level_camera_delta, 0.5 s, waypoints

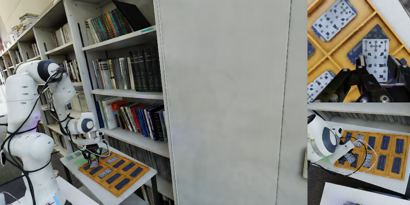R -481 617 977, 2 97 -24, -98 -2 -17, 42. Camera 643, -3 25 97, 99 12 0

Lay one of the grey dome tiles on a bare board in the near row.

R679490383503573497488
